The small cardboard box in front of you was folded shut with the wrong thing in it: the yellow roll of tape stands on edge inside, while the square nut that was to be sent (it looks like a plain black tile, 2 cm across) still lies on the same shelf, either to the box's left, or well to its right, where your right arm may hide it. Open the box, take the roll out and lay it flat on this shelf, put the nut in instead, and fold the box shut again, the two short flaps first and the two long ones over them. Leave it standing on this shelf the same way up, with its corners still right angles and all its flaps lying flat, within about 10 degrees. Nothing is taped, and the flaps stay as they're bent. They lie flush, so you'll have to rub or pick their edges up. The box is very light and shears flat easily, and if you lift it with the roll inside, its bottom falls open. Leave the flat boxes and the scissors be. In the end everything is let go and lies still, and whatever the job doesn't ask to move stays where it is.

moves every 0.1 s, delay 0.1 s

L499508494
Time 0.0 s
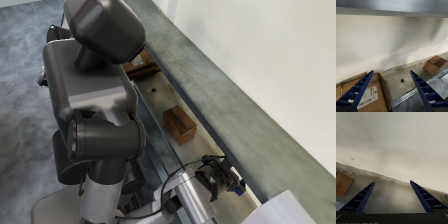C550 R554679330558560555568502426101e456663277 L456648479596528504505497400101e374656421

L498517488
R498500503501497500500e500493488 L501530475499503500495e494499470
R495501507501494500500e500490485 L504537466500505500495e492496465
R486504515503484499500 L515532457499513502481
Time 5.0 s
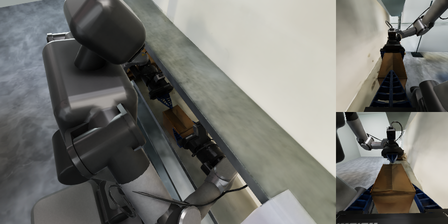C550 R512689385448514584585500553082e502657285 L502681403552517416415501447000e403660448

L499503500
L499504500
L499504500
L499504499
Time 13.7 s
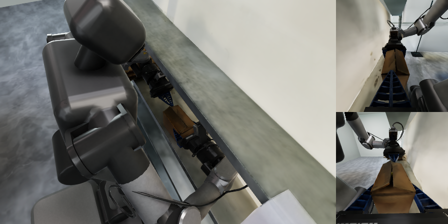C550 R512689385448514584585500553082e502657285 L503681406552518416415500447000e404658452

L503493499
L502495499
L501496499
L501496498
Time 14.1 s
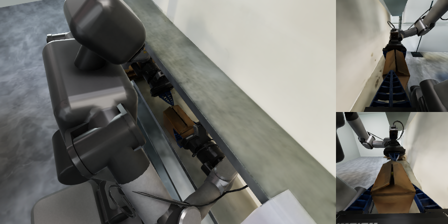C550 R512689385448514584585500553082e502657285 L503680407552518416415500447000e404657453

L500500500
hold
hold
hold
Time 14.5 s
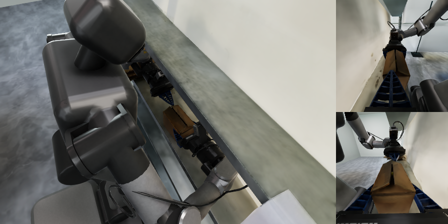C550 R512689385448514584585500553082e502657285 L503680407552517416415500447000e404658453

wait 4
L499500502500500501500
L497500504
L494503504
L491507503
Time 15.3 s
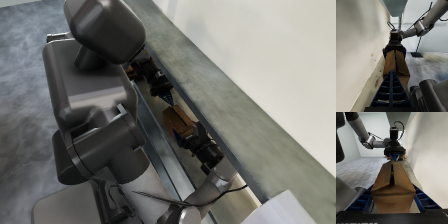C550 R512689385448514584585500553082e502657285 L503680407551517416415499448000e404657453

L491508499
L493507496
L498505493
L502503491
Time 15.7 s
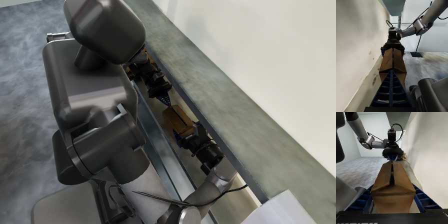C550 R512689385448514584585500553082e502657285 L500682406552517416415499447000e402658451

L505499489502499500514
L507496489503500501507
L506492487503500501509
L508490487503500501505
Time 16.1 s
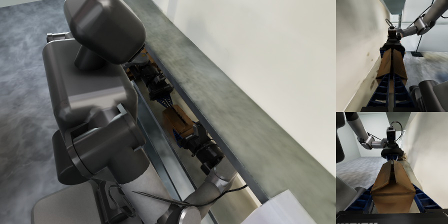C550 R512689385448514584585500553082e502657285 L502682401552520417415499447008e402658451

L507493486502501501524
L508497488502501500521
L507500487501501500533
L508501487499500500524
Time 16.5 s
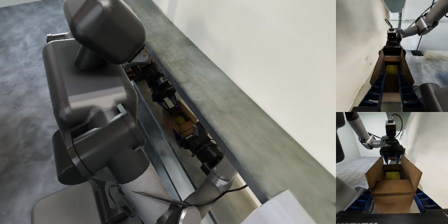C550 R512689385448514584585500553082e502657285 L506679396551522417415500447036e405658452

L506505490499500499532
L503509495500500500521
L501509498501500500518
L501508500501500500509
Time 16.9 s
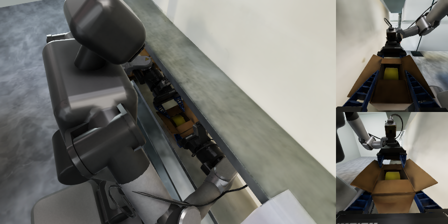C550 R512689385448514584585500553082e502657285 L507681392551521417415500448074e407660451

L501501501505500503500
L500494501510500506496
L500494501517500509484
L499499500522500512486
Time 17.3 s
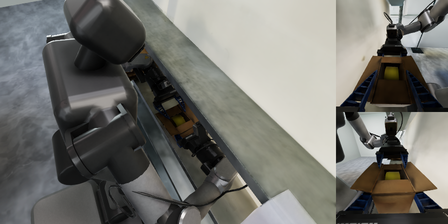C550 R512689385448514584585500553082e502657285 L508681392550533420415498447075e409657455

L500500500520501509488
L500501500515501506493
L500502501508501503500e512497503
L500500500503501500500e503502499
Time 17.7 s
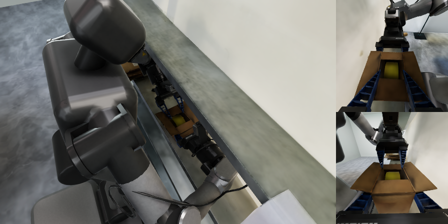C550 R512689385448514584585500553082e502657285 L508682392544557430416499446060e417649464

hold
hold
hold
L501503500502500501500
L502504499503500502500
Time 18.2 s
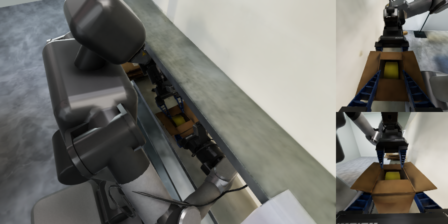C550 R512689385448514584585500553082e502657285 L508682392543558431415500447059e418649463

L503507496504501503495
L504510495506502503495
L503509495506502503492
L503507496505501502494
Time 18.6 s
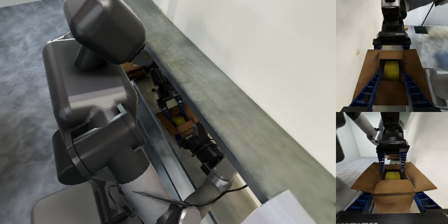C550 R512689385448514584585500553082e502657285 L509685391540564435415500448054e423649463

L502506498503500502493
L501505498502500502500
L501504499
L500503500
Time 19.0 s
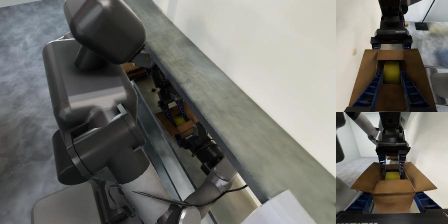C550 R512689385448514584585500553082e502657285 L510687390538568437414500448047e427649463

L500503501501500500490
L500502501501500500490
L500502500501500500484
L500502500501500500484
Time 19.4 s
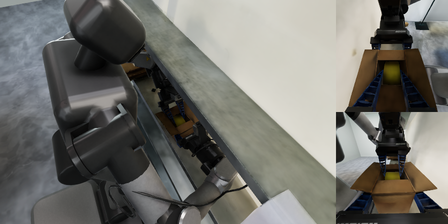C550 R512689385448514584585500553082e502657285 L510687389538568437414500448045e427649462

L499502501501500501485
L499502501
L499502501
L499502501
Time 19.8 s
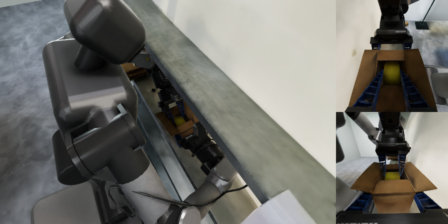C550 R512689385448514584585500553082e502657285 L510687389538568438414500448045e427649463

L499502501
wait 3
L499498501498500499490
L499495501497499498490
L499487502493498497490
L500479501490498494490
L501474502488498492490
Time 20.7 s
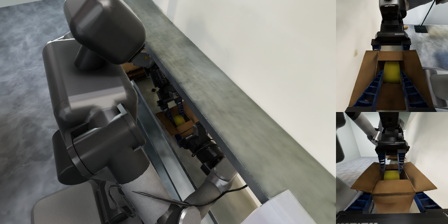C550 R512689385448514584585500553082e502657285 L509684390541563434415500448045e423650463

L500472501486499492490
L497474506487499493490
L495478513489499494490
L492481519490498494490
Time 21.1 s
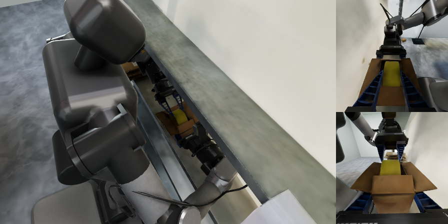C550 R512689385448514584585500553082e502657285 L508674391547545424415500448045e414650462

L491482522491498494490
L489480523490497495490
L488477523489496494490e472505487
L486479525491493494490e468504484
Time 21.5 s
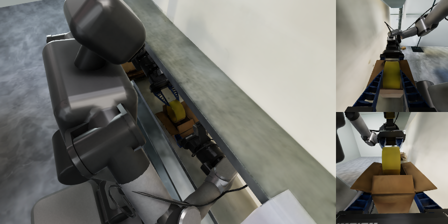C550 R512689385448514584585500553082e502657285 L504668398551532420415500447045e404650460

L485479528492491494490
L480485531497493494490
L477490535501494494490
L477496535507495492490
